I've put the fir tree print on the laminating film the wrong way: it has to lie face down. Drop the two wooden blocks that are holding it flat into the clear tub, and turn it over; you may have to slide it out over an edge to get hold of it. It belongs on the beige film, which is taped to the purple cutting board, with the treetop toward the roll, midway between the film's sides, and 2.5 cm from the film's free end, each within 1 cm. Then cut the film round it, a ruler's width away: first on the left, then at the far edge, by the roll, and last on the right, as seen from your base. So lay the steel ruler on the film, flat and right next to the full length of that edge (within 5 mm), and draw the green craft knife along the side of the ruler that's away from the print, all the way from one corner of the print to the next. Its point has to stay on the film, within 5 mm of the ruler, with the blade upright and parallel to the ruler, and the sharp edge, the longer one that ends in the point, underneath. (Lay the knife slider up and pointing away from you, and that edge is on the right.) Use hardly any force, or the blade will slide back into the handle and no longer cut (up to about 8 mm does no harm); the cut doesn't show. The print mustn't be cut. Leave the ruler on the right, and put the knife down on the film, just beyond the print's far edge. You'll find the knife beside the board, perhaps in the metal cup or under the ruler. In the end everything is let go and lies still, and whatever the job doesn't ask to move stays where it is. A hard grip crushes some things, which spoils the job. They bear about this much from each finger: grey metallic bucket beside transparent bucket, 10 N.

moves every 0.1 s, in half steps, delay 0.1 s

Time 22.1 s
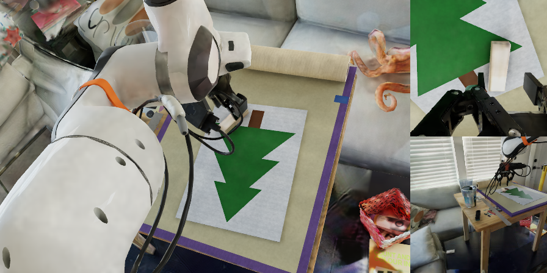C556 R478665375509599510429500571051e457576252

R503496505
R502500504
R499502504
R499504504
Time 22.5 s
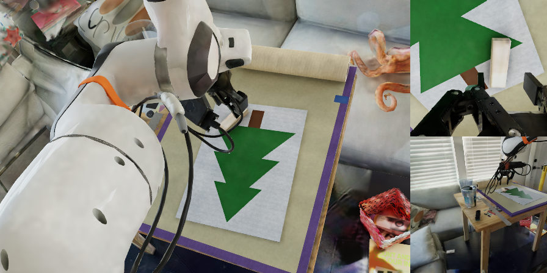C556 R479664375510599510430500571051e457576252

R499504504
R500504503
R502504504
R502504504
hold
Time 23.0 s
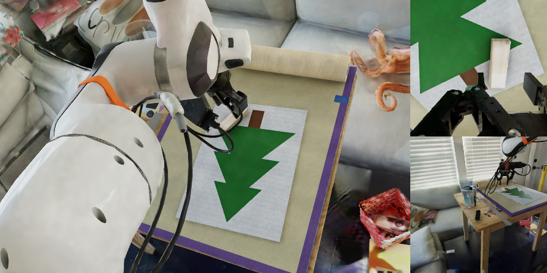C556 R479664375510599509430500571051e457576252

hold
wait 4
R500512500
R500526500
R500536500
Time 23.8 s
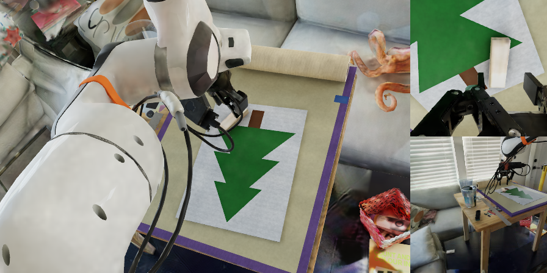C556 R479665376510599509430501571051e456576253

R500540500
R500540503
R500532503
R500526500
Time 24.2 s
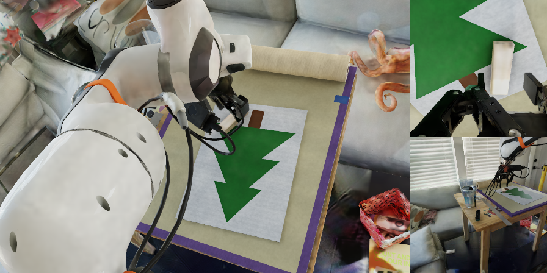C556 R479669376511599507430502571051e456577255

R498524499
R498524499
R498520499
R497520500
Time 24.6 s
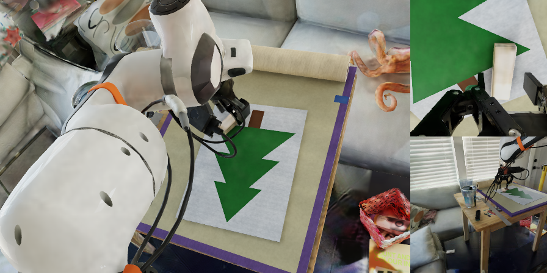C556 R479672376511599507430503571051e456577256

R497518500
R497514500
R497512500
R497510500
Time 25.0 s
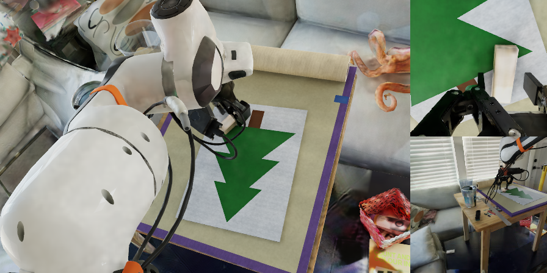C556 R479674376511599507430503571051e456578256

R497508500
R497506497
R497502497
R497498495
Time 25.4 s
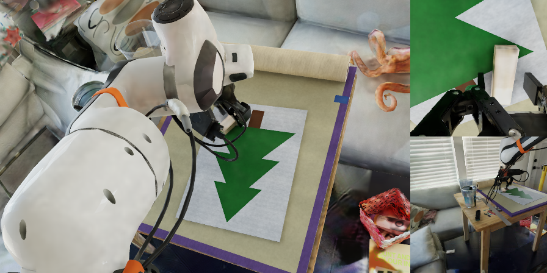C556 R479675376511599509430502571051e456578256

R495496496
R495494496
R495496496
R497496497
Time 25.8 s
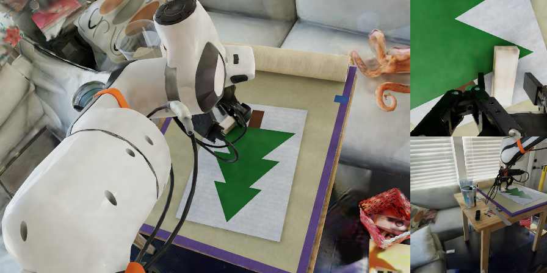C556 R479675376510599510430500572051e456577256

hold
hold
hold
hold
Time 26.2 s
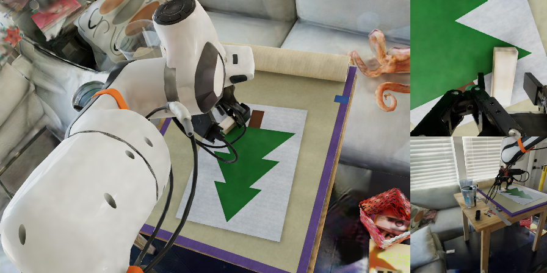C556 R479674376510599510430500571051e456577255

R500502500498498499460
R502502501498498499460
R502502501498498499460
R503502500498500499461
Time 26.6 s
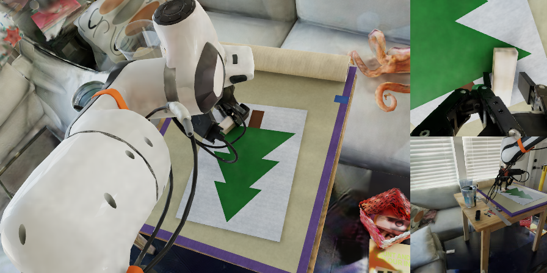C556 R479674376510599510430500571034e456577255

R503502500498500499470
R503502500498500499476
R503502500498500499476
R503502500498500499476
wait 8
R502490501
R502480501
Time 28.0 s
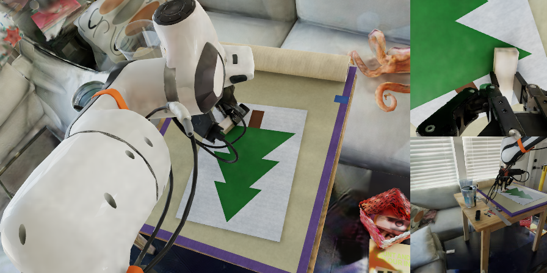C556 R479674376510599509429500571024e456577255

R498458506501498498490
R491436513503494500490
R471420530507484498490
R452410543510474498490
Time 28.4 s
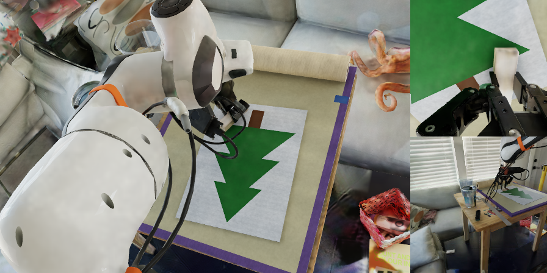C556 R478670377510599509428501569023e456577255

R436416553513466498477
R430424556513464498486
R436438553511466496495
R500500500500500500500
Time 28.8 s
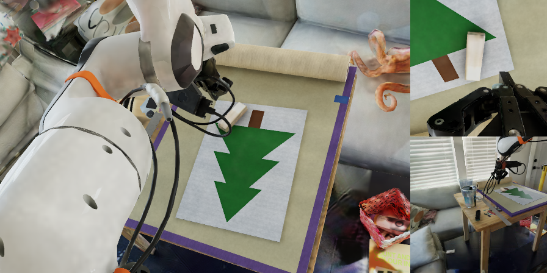C556 R471660384509598516418499557000e455577255

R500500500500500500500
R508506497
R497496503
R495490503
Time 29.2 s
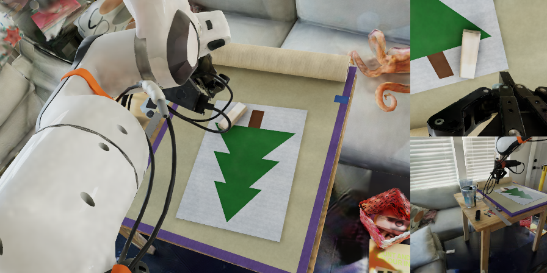C556 R470660384510598515417499556000e455577256

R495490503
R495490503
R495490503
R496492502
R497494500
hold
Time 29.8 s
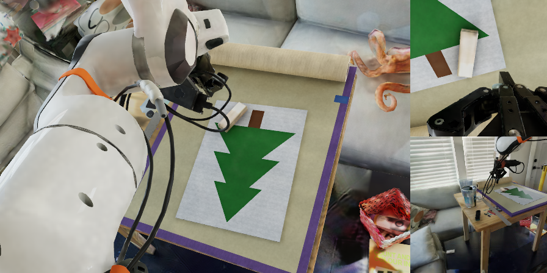C556 R469659385509598516417499555000e455577256

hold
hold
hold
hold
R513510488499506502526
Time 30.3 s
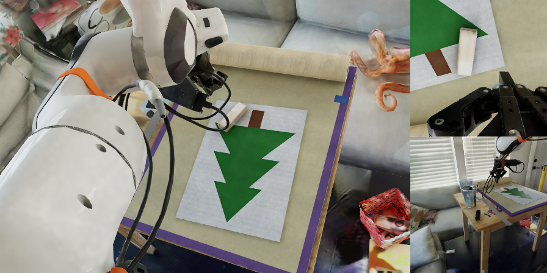C556 R469659385509598517417499555000e455577255

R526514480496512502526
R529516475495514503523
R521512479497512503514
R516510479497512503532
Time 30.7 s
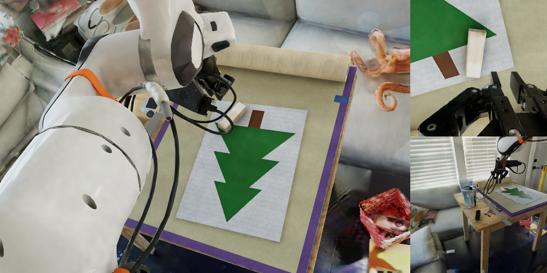C556 R473661383510598515419499558023e455577255

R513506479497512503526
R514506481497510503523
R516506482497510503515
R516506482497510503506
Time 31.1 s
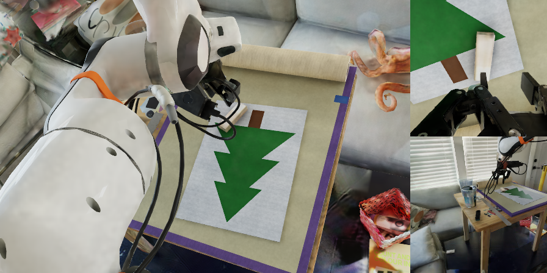C556 R475662381510599513421500562052e456577255

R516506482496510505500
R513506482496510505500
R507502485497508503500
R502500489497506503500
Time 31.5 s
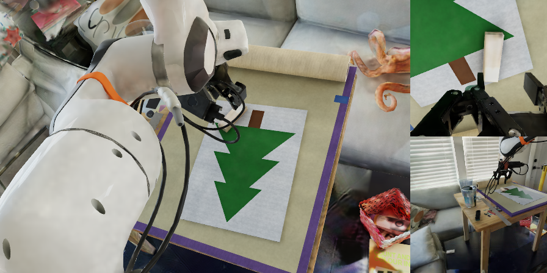C556 R478663380510599512424500564052e456577254

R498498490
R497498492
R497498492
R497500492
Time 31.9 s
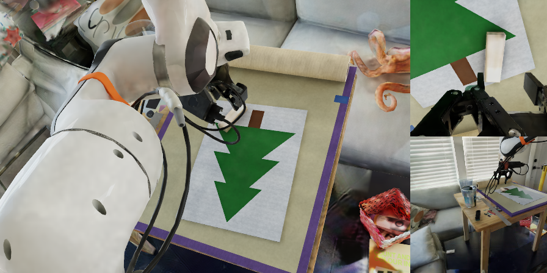C556 R478663379510599512424500565052e456577254

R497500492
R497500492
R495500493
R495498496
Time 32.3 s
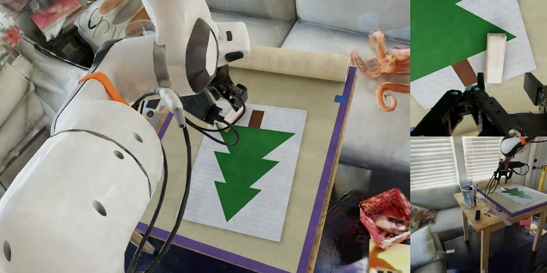C556 R478663379510599512425500566052e456576254

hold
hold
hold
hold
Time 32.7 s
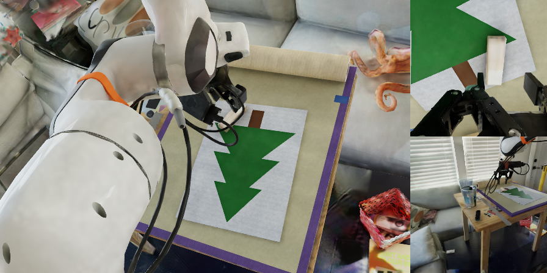C556 R478663378509599511425499566052e457576254

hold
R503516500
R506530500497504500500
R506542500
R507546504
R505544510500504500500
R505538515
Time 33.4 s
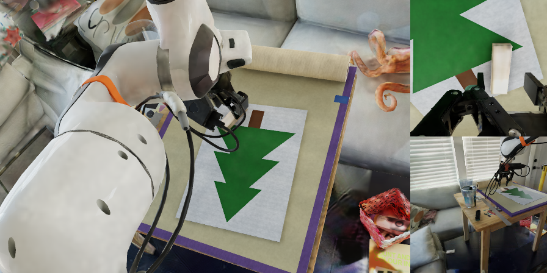C556 R478668376508599508426501567052e457577254

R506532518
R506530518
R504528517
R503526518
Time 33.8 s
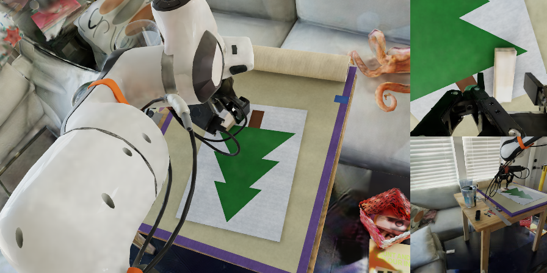C556 R478671376508599507427501568052e456577256

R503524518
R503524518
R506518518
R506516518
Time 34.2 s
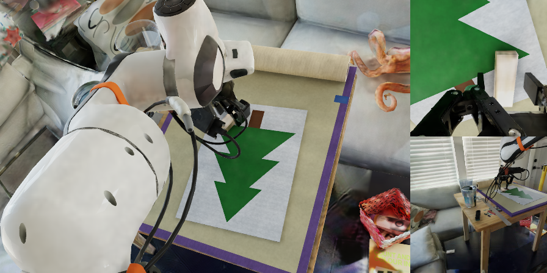C556 R478673376508599507427501568052e456577256

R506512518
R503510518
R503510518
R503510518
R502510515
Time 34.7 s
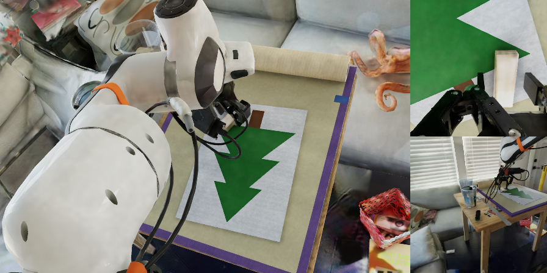C556 R478674376508599508427501568052e456578256

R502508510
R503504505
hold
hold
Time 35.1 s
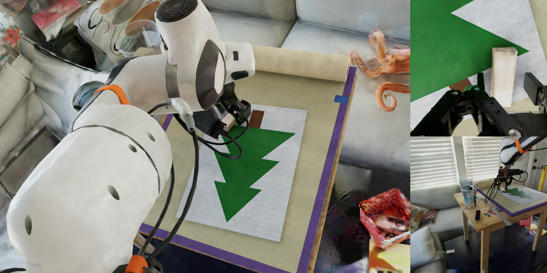C556 R479675378509599509427500568052e456578257

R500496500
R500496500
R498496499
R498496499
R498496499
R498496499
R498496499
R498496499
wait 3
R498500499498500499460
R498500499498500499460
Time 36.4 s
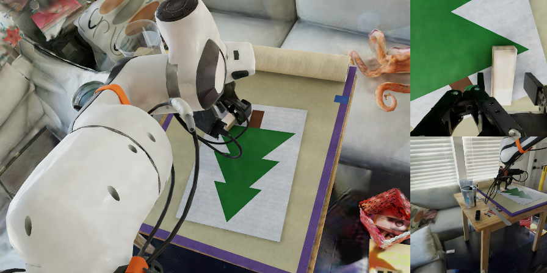C556 R479675378509599510427500568049e456578257

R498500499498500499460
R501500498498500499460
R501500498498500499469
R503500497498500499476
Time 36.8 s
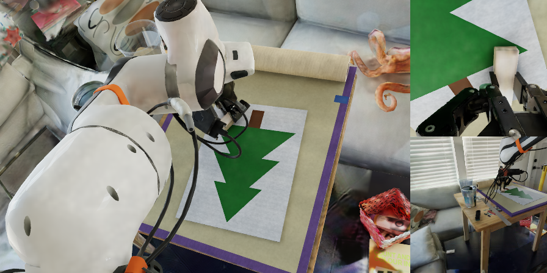C556 R478675378509599510427500568024e456578257

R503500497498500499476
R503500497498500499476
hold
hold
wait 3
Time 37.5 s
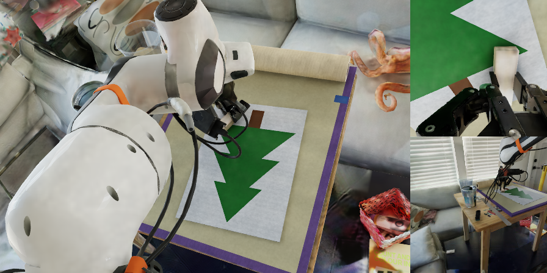C556 R478675378509599509427500568024e456578257

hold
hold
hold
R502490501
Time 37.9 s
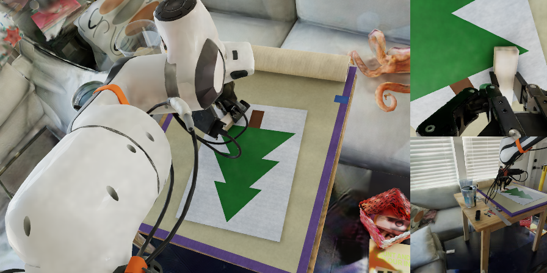C556 R478675378509599509427501568024e456578257

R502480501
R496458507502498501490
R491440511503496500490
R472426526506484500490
